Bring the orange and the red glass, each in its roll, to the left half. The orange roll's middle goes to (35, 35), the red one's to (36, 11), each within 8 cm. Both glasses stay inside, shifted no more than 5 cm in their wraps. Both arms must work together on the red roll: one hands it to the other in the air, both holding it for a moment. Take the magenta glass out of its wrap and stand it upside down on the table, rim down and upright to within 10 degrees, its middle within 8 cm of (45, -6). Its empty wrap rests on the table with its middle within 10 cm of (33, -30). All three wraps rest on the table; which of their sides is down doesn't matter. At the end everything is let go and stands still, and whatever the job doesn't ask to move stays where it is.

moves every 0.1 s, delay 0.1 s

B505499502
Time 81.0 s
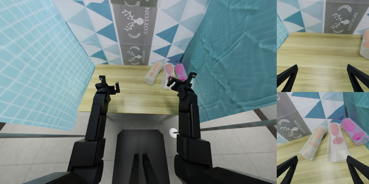C560 R565610335501535594594531487099e563612215 L450617333501539592600498500099e439611213

R502502499 L498498500 B510499500
R502502499 L498498500 B515498499
R502501499 L498497500 B519498499
R502502499 L498498500 B520497499
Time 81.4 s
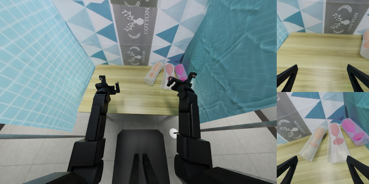C560 R565610336501535594594531487099e563612215 L450617333501539592600498500099e439611213

R502501499 L498498500 B521497499
L498498500 B521496499
B521496499
B520496499
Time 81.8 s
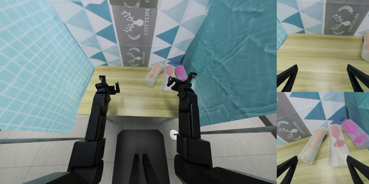C560 R565608339501535594594531487099e563610218 L450614337501539592600498500099e439609217

B520497499
B520497499
B520497499
B521497499
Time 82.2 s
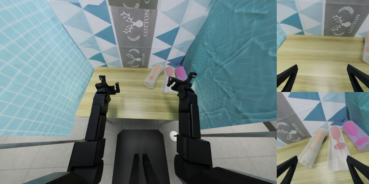C560 R563608340501535594594531487099e561610220 L448615338501539592600498500099e437609218

B521496499
B521496498
B521496498
B521496498
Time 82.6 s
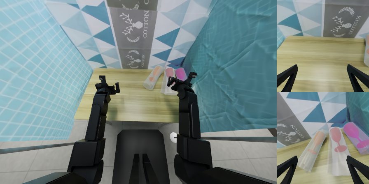C560 R569607339502535594594531486099e565609218 L454614338502539592600498499099e442608217

B520497499
B520497499
B520497499
B520496499
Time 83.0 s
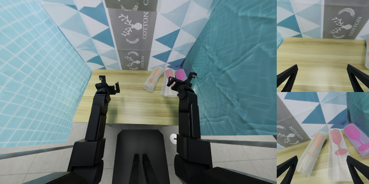C561 R566607340501535594594531488099e563609219 L451613337501539592600498500099e440608217

B521496499
B521496499
B521496499
B521497498
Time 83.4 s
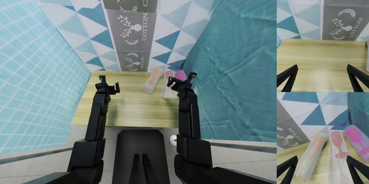C560 R565606339502535594594531487099e562608218 L449612337501539592600498500099e438606217

B521497498
B520497499
B520496499
B520496499
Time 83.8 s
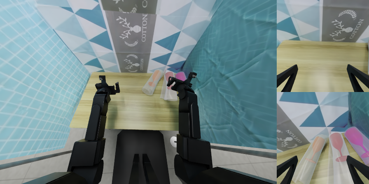C560 R563608340500535594594531489099e563610220 L448614337500539592600498501099e439609216

B520496499
B521496498
B521497498
B521497499
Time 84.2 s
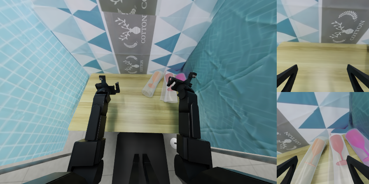C560 R565608340502535594594531487099e561610220 L450614339502539592600498499099e437608219

B521497499
B520496499
B520496499
B520496498
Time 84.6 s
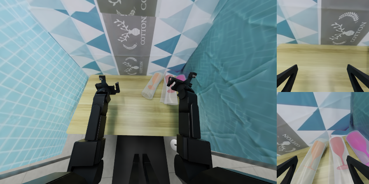C560 R570604337501535594594531488099e568607217 L455611334500539592600498501099e444605214

B521496498
B521497499
B521497499
B521497499
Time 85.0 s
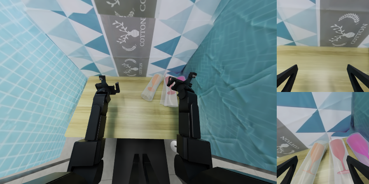C560 R573607340501535594594531487099e570609220 L458613338501539592600498500099e446607218

B521497499
B520496498
B520496498
B520496499
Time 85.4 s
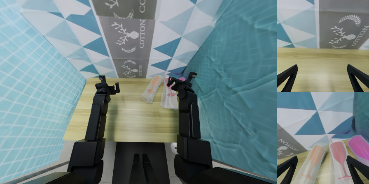C559 R564603343501535594594531487099e562605222 L449610340501539592600498500099e438604220

B520496499
B521497499
B521497499
B521497499
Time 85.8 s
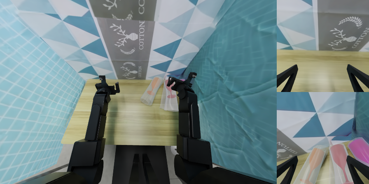C560 R567607339500535594594531488099e566610218 L452614336500539592600498501099e442608215

B521496498
B521496498
B520496498
B520496499
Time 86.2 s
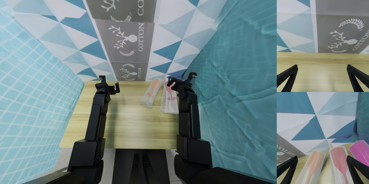C560 R567607340502535594594531487099e563610220 L451614339501539592600498499099e439608219

B520497499
B520497499
B521497499
B521497499
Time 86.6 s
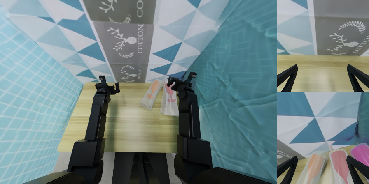C561 R567609337502535594594531487099e564611217 L452615336501539592600498500099e440609216

B521496499
B516497499
B511497499
B506498499
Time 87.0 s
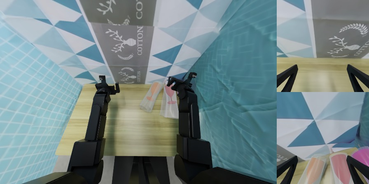C560 R565606339501535594594531487099e563609218 L450613337501539592600498500099e439607216

hold
hold
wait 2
R501506497495499498500 L515506500495504499500
R502513494490498497500 L529511500490507497500
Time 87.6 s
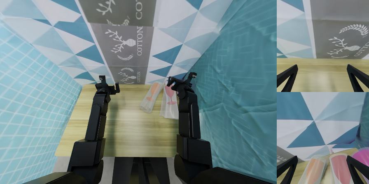C560 R564606334501536593594531487099e562607214 L449612332501541591600498500099e438606212

R503511494492498496500 L532509501491507496500
R503510494492498495500e517498500 L532508504492507496500
R502514492489498496500e518497501 L538512502490508496500
R502512493491497495500 L536511502491508496500
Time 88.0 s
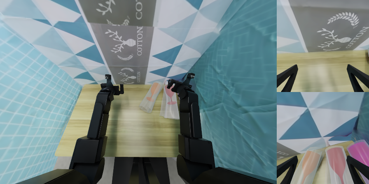C560 R565611332501549587596525485099e565607214 L459616331511553584599495491099e439606216

R502512493491498496500 L536513502490508496500
R501515492489497496500 L535516502488508496500
R502511494491497496500 L535513503490507495500
R504512494491498495500 L535513502490507496500
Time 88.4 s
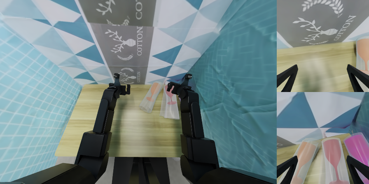C560 R566616329501561579597518485099e569606215 L472620331522563574597488481099e442607221

R503515493489498495500 L537515500488508496500e506499521
R501514495490498496500 L535513502490508496500e504498522
R503513497491498496500 L534513502490508497500
R503514496490497496500 L535516500488508497500
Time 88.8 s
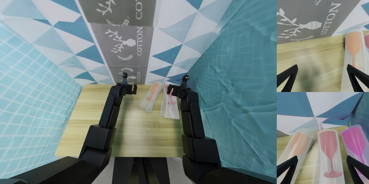C560 R566622325503572570598510486099e572606216 L484625331533572561594480474099e444606229

R503513496491498496500 L536513501490508497500
R503513496490498496500 L537513501489508496500
R502515495489497496500 L537515500488508496500e507495527
R504513497491497495500 L534514501490507497500e504494526
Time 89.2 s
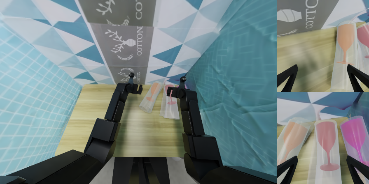C560 R567627322504581559599504488099e574606218 L497630331542578546590471468099e448606236

R504513496490498495500 L533515500489509498500
R503513495490498496500 L531516499488507498500
R503512497491498497500 L532514500490506498500
R504508498494498497500 L525508498493505497500e503494518
